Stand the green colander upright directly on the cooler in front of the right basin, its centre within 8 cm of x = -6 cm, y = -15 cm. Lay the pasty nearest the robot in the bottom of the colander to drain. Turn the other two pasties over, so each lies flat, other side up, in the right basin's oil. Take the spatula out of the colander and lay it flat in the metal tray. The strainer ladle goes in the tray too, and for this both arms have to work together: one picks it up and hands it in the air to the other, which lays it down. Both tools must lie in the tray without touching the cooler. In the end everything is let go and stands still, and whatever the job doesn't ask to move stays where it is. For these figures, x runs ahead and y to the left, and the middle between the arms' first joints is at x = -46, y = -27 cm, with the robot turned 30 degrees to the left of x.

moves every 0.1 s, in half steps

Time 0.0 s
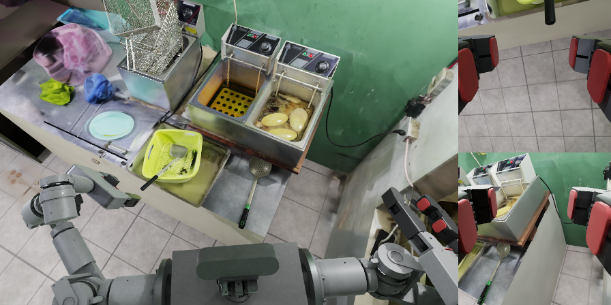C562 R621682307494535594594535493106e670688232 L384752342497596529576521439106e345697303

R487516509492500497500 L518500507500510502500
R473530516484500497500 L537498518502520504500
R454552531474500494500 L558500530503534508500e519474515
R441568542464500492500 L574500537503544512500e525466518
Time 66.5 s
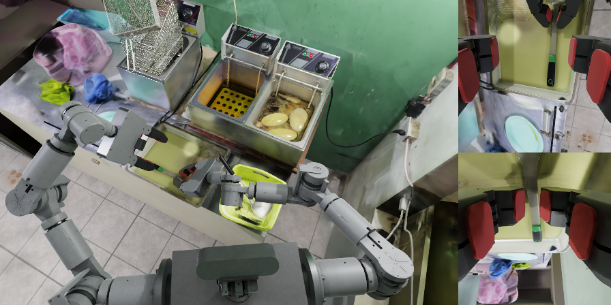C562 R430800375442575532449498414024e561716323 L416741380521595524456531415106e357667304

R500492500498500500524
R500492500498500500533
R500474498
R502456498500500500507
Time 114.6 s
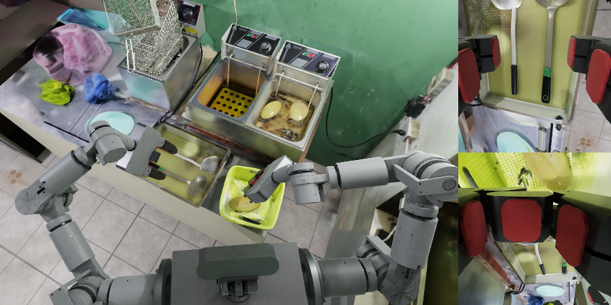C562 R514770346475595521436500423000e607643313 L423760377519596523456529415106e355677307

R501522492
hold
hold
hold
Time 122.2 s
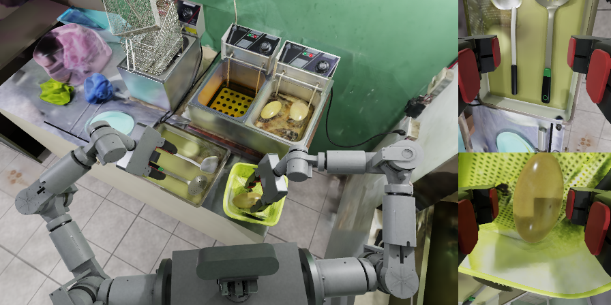C562 R519800347472596496515500401106e611670330 L423760377519596523456529415106e355677307

R500510500
R500508502
R500506500
R500506500
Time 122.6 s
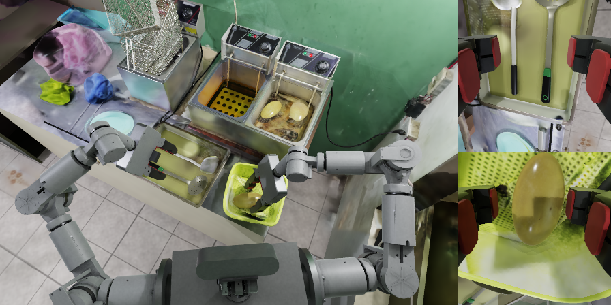C562 R519801347472596496515500401106e611671331 L423760377519596523456529415106e355677307

R500504500
R500504500
R500504500
R500506502
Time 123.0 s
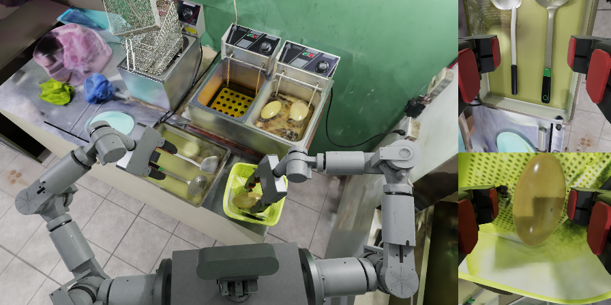C562 R519802348472596497514501401106e611672331 L423760377519596523456529415106e355677307

R500504500
hold
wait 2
R500498502
R500492504
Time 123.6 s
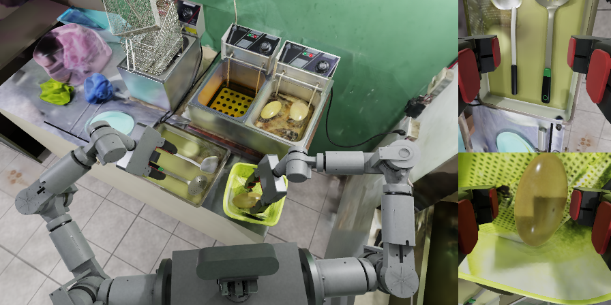C562 R519802348472596497515501401106e611672331 L423760377519596523456529415106e355677307

R499494510
R497498516
R493500516
R489502511
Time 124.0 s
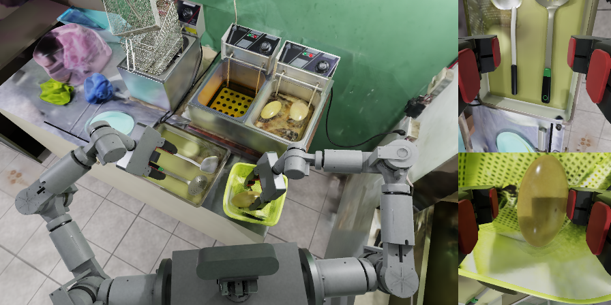C562 R518801351472596497515501401106e610672331 L423760377519596523456529415106e355677307

R488502505
R488504501
R492504497
R496504496
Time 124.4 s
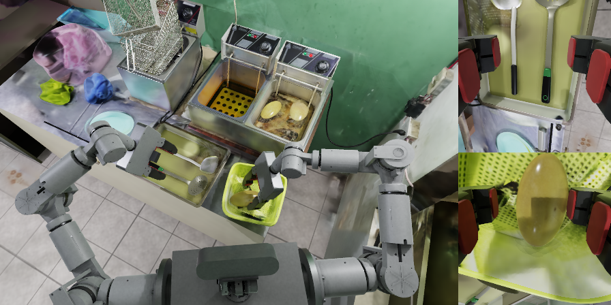C562 R516802351472596497515501401106e608673332 L423760377519596523456529415106e355677307

R498504496
R500500500
R500500500
R505492508
R505494508
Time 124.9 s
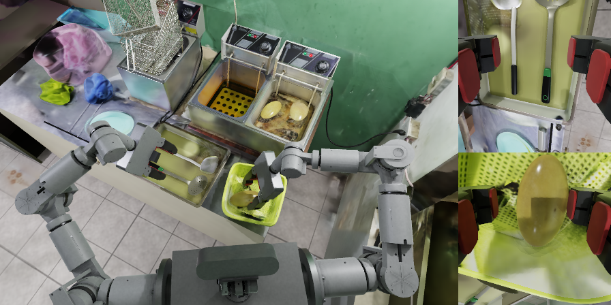C562 R516801351472596496515501401106e608673332 L423760377519596523456529415106e355677307

R502498502
hold
hold
R500496502500502498486
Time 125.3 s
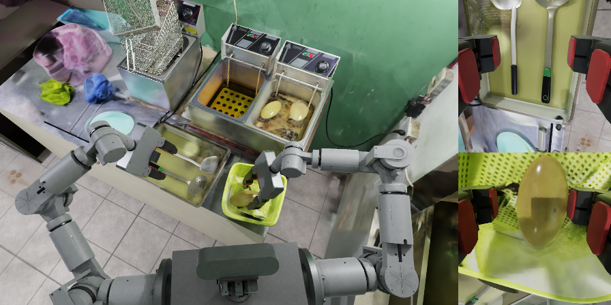C562 R516801351473596496515500401094e608673332 L423760377519596523456529415106e355677307

R500494504500502496486
R499496508500500498505
R499498510500500500506
R500500506
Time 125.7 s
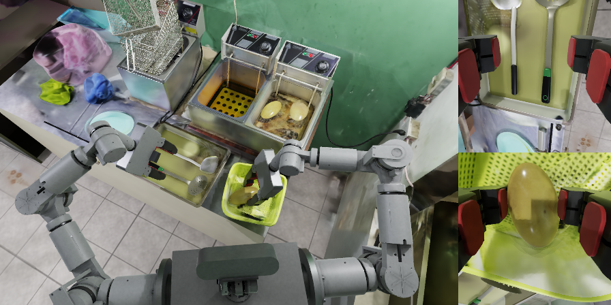C562 R516800353474596497514500401087e606673332 L423760377519596523456529415106e355677307

R500500504500500500507
R496500496
R493500490
R489502491500500500512
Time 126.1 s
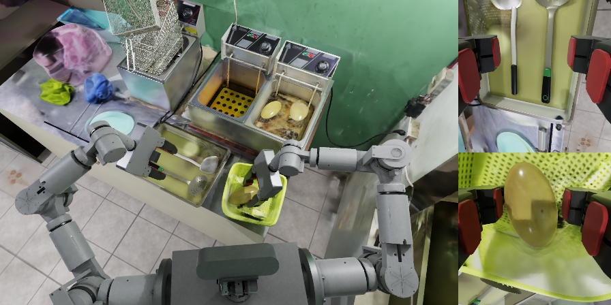C562 R516801352474596496514500401091e606673332 L423760377519596523456529415106e355677307

R484502495
R490500497
R498500500500500500508
hold
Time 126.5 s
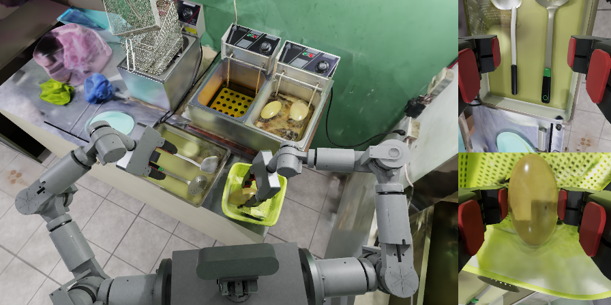C562 R514801351474596496514500401087e605673332 L423760377519596523456529415106e355677307

R500500500500500500507
hold
hold
R500500500500500500512
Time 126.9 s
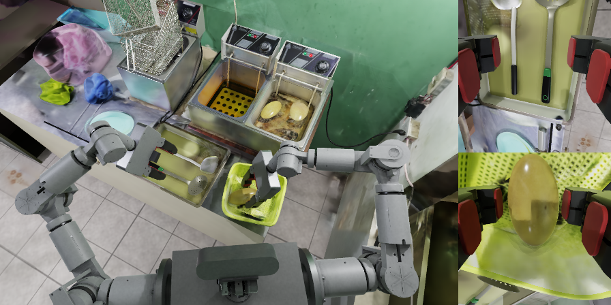C562 R514801351474596496514500401090e605673332 L423760377519596523456529415106e355677307

hold
hold
R500500500500500500507
hold
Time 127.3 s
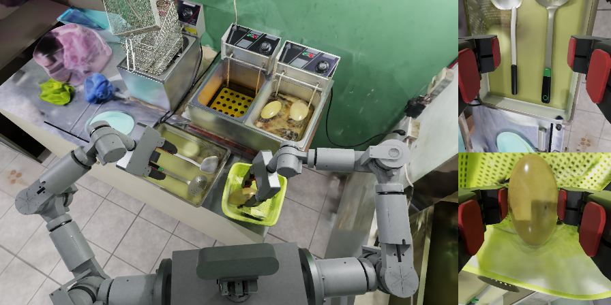C562 R514801351474596496514500401087e605673332 L423760377519596523456529415106e355677307

R500500500500500500507
hold
hold
R500500500500500500511
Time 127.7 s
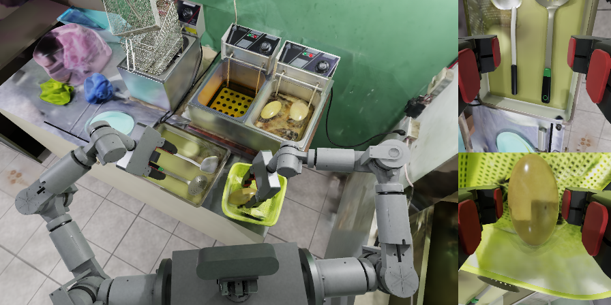C562 R514801351474596496514500401091e605673332 L423760377519596523456529415106e355677307

hold
hold
R500500500500500500506
hold
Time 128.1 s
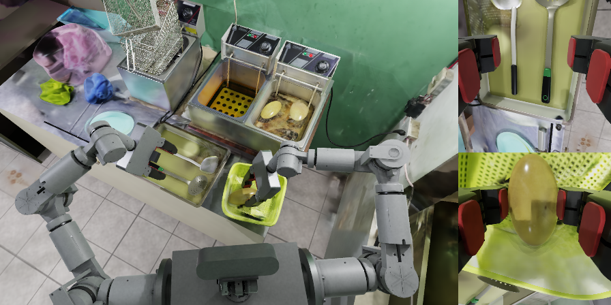C562 R514801351474596496514500401086e605673332 L423760377519596523456529415106e355677307

R500500500500500500509
hold
hold
R500500500500500500511
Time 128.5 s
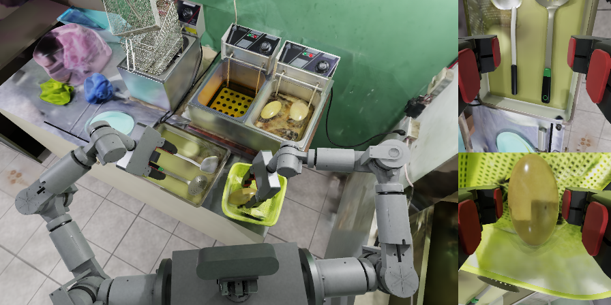C562 R514801351474596496514500401088e605673332 L423760377519596523456529415106e355677307

hold
R500500500500500500506
hold
hold
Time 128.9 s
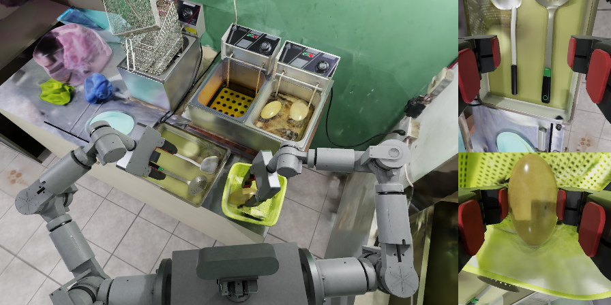C562 R514801351474596496514500401086e605673332 L423760377519596523456529415106e355677307

R500500500500500500509
hold
hold
R500500500500500500507
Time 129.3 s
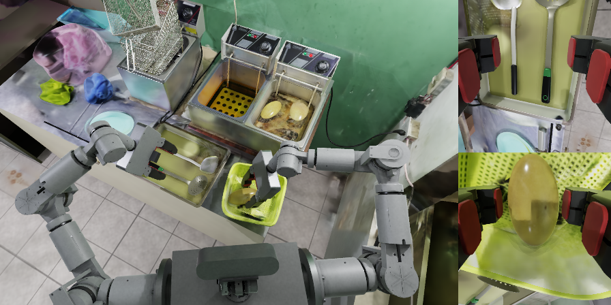C562 R514801351474596496514500401087e605673332 L423760377519596523456529415106e355677307

hold
R500500500500500500508
hold
hold
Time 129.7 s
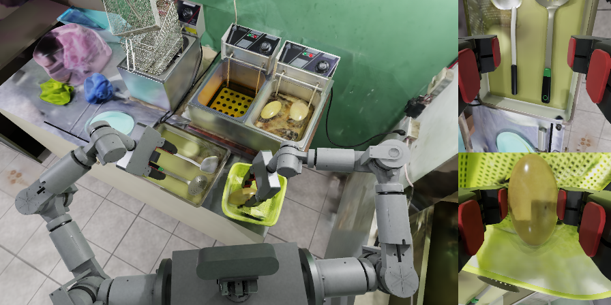C562 R514801351474596496514500401087e605673332 L423760377519596523456529415106e355677307

R500500500500500500512
hold
hold
hold
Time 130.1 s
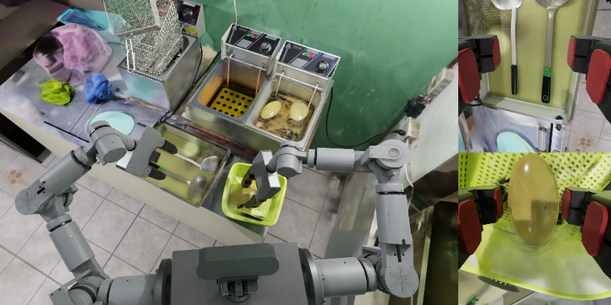C562 R514801351474596496514500401086e605673332 L423760377519596523456529415106e355677307

hold
R500500500500500500509
hold
hold
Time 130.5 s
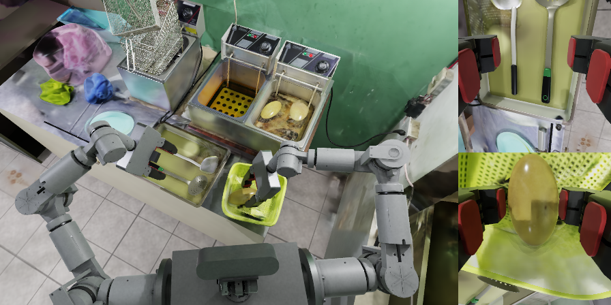C562 R514801351474596496514500401090e605673332 L423760377519596523456529415106e355677307

R500500500500500500508
hold
R500500500500500500507
hold
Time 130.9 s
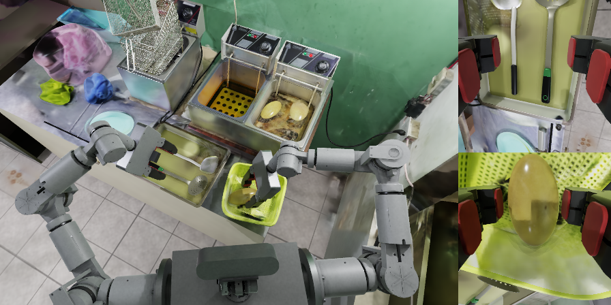C562 R514801351474596496514500401085e605673332 L423760377519596523456529415106e355677307

hold
R500500500500500500512
hold
hold
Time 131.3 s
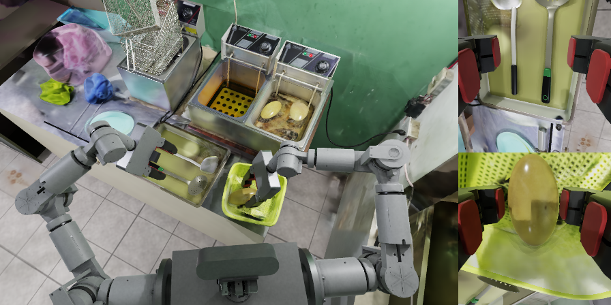C562 R514801351474596496514500401091e605673332 L423760377519596523456529415106e355677307

R500500500500500500505
hold
R500500500500500500508
hold
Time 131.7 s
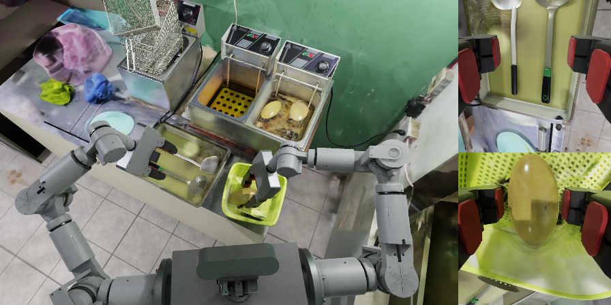C562 R514801351474596496514500401086e605673332 L423760377519596523456529415106e355677307

hold
R500500500500500500511
hold
R500500500500500500506
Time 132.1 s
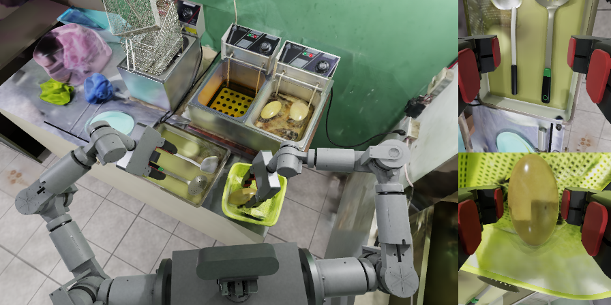C562 R514801351474596496514500401093e605673332 L423760377519596523456529415106e355677307

hold
hold
R500500500500500500511
hold
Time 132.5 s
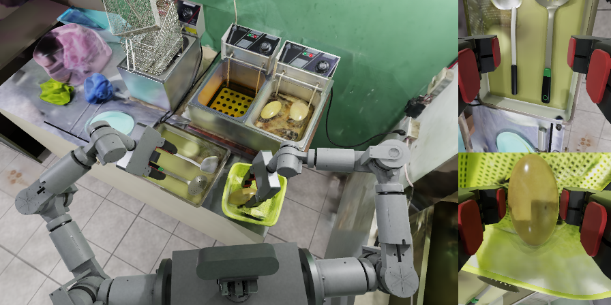C562 R514801351474596496514500401086e605673332 L423760377519596523456529415106e355677307

hold
R500500500500500500508
hold
R500500500500500500508
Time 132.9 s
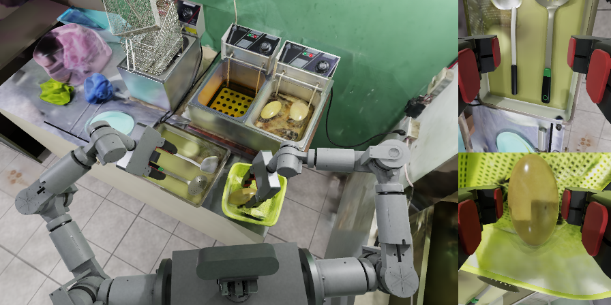C562 R514801351474596496514500401093e605673332 L423760377519596523456529415106e355677307

hold
hold
R500500500500500500512
hold
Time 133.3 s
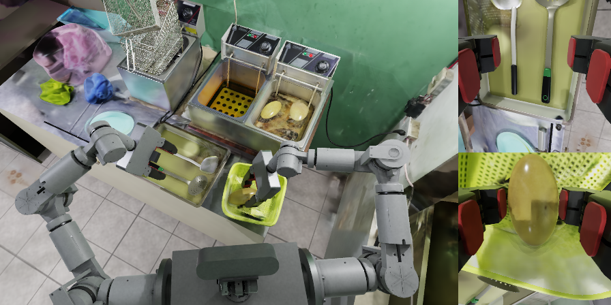C562 R514801351474596496514500401088e605673332 L423760377519596523456529415106e355677307

hold
R500500500500500502519
R500498500500498504514
hold
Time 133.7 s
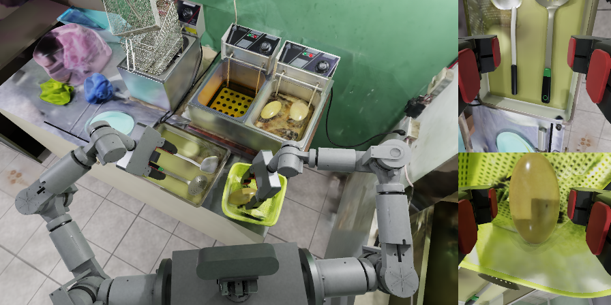C562 R514800352473596496515500401106e605673332 L423760377519596523456529415106e355677307

hold
R494500500
R488500497
R488500497
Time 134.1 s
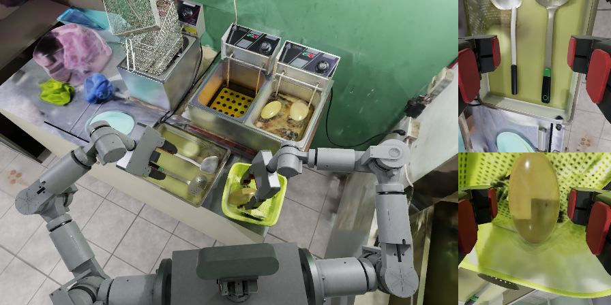C562 R513800351473596496515500401106e605673332 L423760377519596523456529415106e355677307

R488502497
R492502499
hold
hold
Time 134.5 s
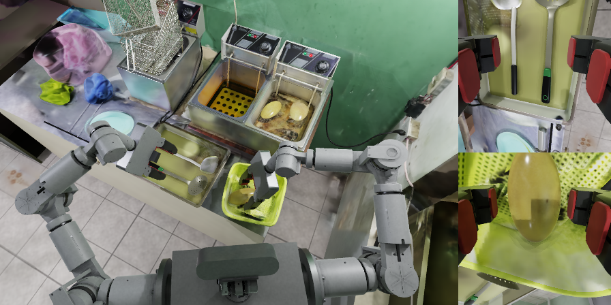C562 R511801351473596496515500401106e604674332 L423760377519596523456529415106e355677307

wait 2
R498500498
R494502496500496500500
R494502498
R498504498
R500504498500500500460
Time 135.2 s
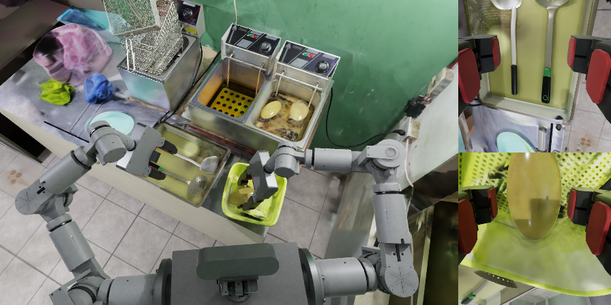C562 R510801351472596496516500401087e603674333 L423760377519596523456529415106e355677307

R500502500500500500460
R500502500500500500460
R500504500500500500460
R500504500500500500460
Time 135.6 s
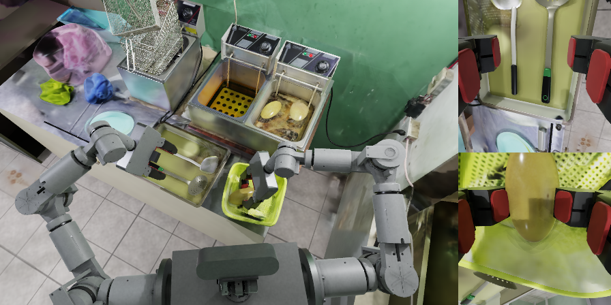C562 R510801351472596496516500401037e603674333 L423760377519596523456529415106e355677307

R502504500500500500467
R500502500500500500477
R500500498500500500484
R500494500500500500485
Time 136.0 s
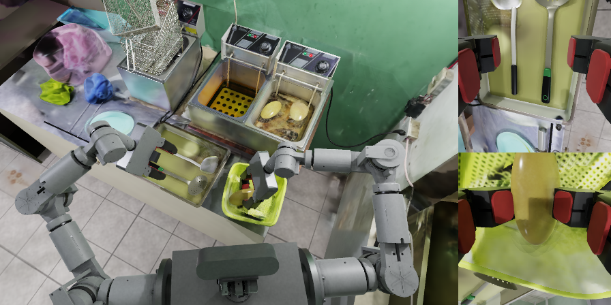C562 R510802351472596496516500401025e603675333 L423760377519596523456529415106e355677307

R500490500500500500485
R500494498
hold
R500500500500500500487
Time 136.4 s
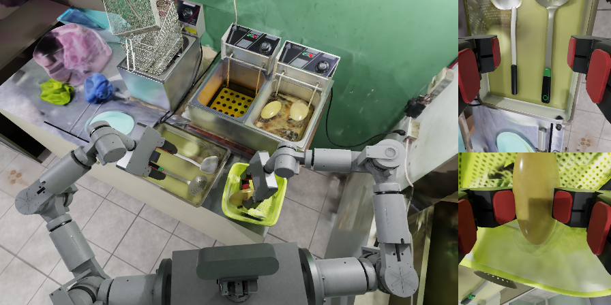C562 R510801351472596496516500401022e603674333 L423760377519596523456529415106e355677307

R500500500500500500487
R500500500500500500488
R500496500
R500492500
R502486500
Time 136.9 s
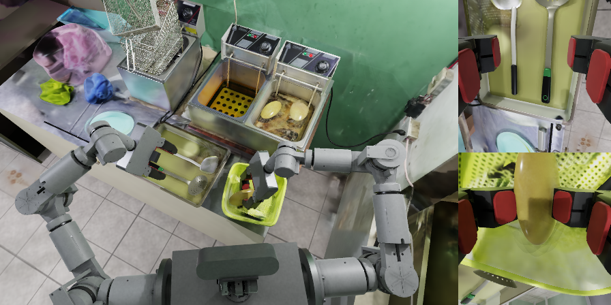C562 R510800350472596496516500401017e603674332 L423760377519596523456529415106e355677307

R504484500500500500490
R506482500500500500494
R508484503
R508486503
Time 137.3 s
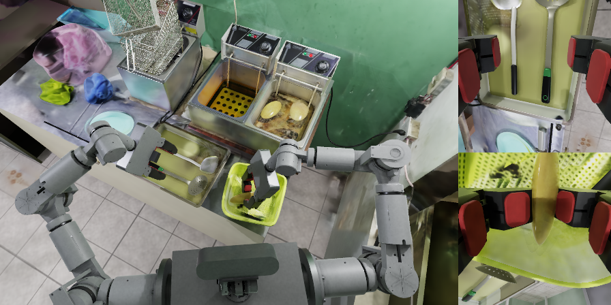C562 R511797350472596495516500401003e604672332 L423760377519596523456529415106e355677307

R508488503
R504494500
hold
hold
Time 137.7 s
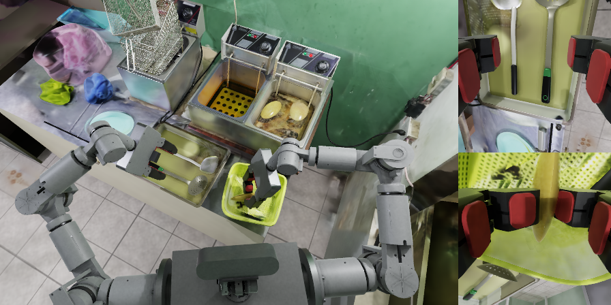C562 R512796351472596495516500401002e605672331 L423760377519596523456529415106e355677307

hold
hold
hold
hold
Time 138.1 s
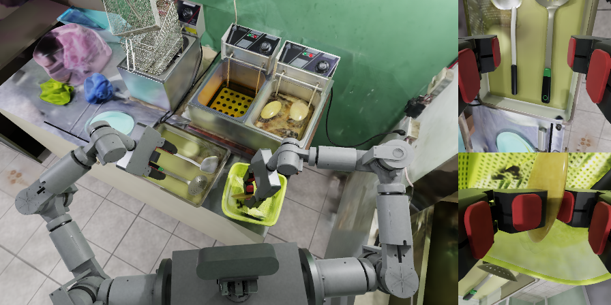C562 R512796351472596495516500401002e605672332 L423760377519596523456529415106e355677307

R510500495492500499498
R521502489484500497498
R525506486482500497498
R525508484482500497498
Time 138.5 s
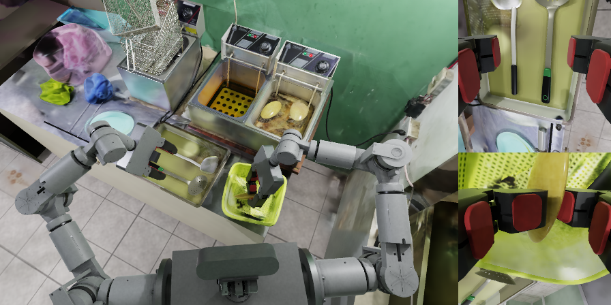C562 R516796350474596486516491402002e605675333 L423760377519596523456529415106e355677307

R521508485484500497498
R517510489488500497498
R508506495494500500540
R502500500498500500540
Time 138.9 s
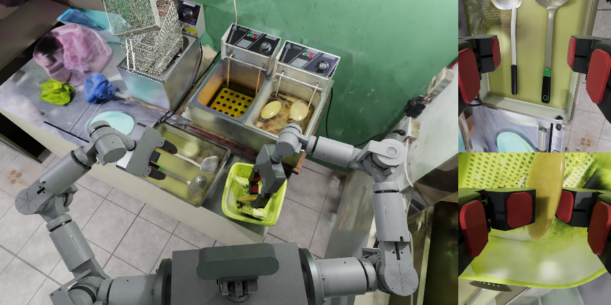C562 R519797348475595480516483403026e604678334 L423760377519596523456529415106e355677307

R502500502498500498540
R500500506500500500540
R500500504500500500540
R500500504500500500533
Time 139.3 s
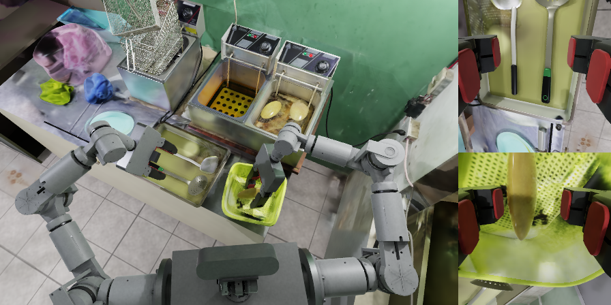C562 R519797349475595480516483403091e603678334 L423760377519596523456529415106e355677307

R500498504500500500528
R500498504500500500510
R500484502508500501500
R500470502516500503500
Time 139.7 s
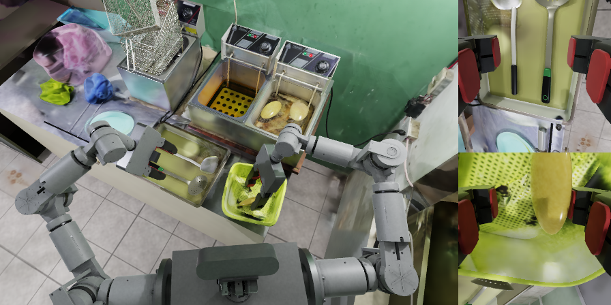C562 R519795348475595482516486402106e605676333 L423760377519596523456529415106e355677307

R500454502520500505500
R500444506524502504500
R502428504518516503500
R502416504508528503500
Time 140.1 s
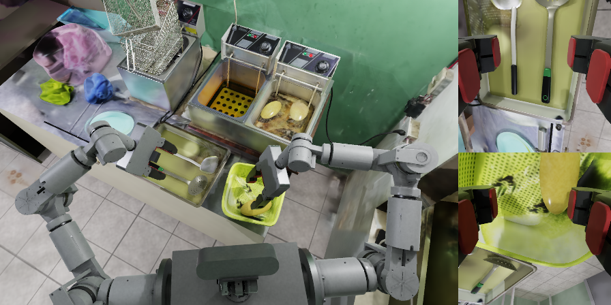C562 R519783348472596496509499400106e612663327 L423760377519596523456529415106e355677307

R502420504504530502500e515434461
R500428502502528502500e508440462
R500448500500522502500
R502462500500514502500
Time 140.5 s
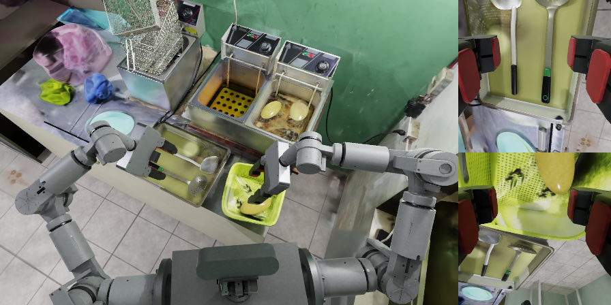C562 R518769349470595503491500400106e615653320 L423760377519596523456529415106e355677307

R502482500500506500500
R500496500
hold
hold
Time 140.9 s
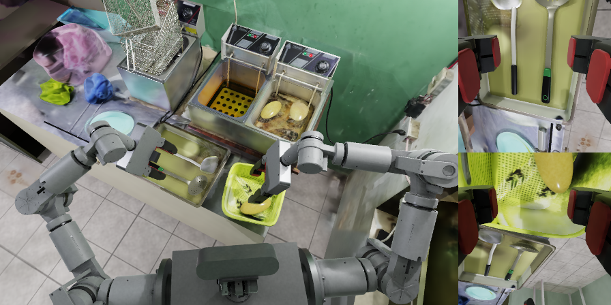C562 R519768349470595503489500401106e615651319 L423760377519596523456529415106e355677307

hold
R502478502500512498500
R504456502500522498500
R504420506502538496500
R505394508504552494500
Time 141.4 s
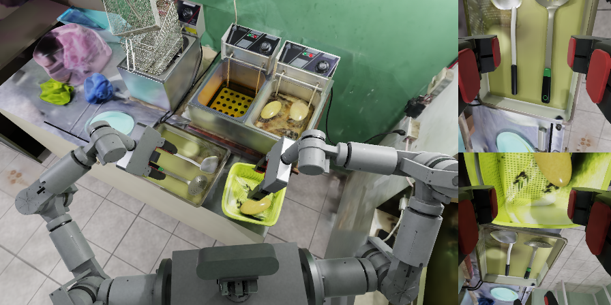C562 R520756350474596510467501406106e612644313 L423760377519596523456529415106e355677307

R509374515506560496500
R515366519508566499500
R529376546510570501500
R542392569510568503500
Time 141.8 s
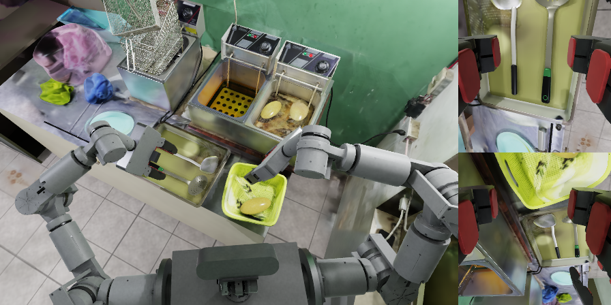C562 R523729358483595527426506433106e604631298 L423760377519596523456529415106e355677307

R558424594510562505500
R565448608510556505500e473490482
R569466617512548505500e480498497
R567480618512542507500
